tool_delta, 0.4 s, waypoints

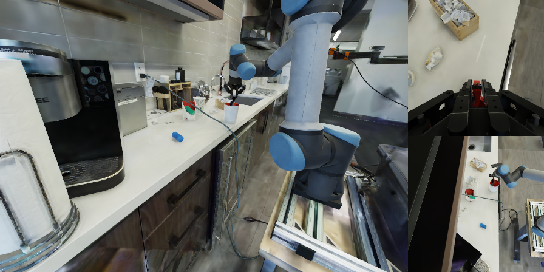R 197 180 1074, 12 86 49, 97 0 -24, 16. Camera 334, 2 40 92, 100 -5 0

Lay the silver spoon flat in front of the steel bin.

R571497407500498501484
